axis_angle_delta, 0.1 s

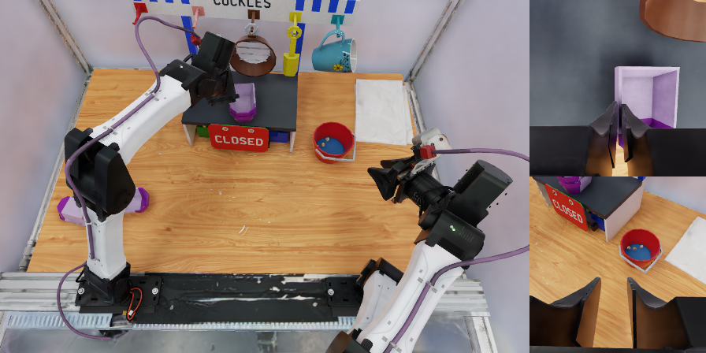R 218 -290 263, 83 51 -23, 52 -85 2, 29. L 473 48 182, 68 -13 -72, 7 -97 24, 6. Camera -112 -39 855, 46 -1 -89, 0 -100 2

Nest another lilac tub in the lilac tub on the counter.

right position: 0.0 0.0 0.0; rotation: 0.17 0.81 -0.57 0.1; gripper: 3.0
left position: 0.1 -0.1 0.1; rotation: 0.02 0.10 -1.00 0.5; gripper: 2.6
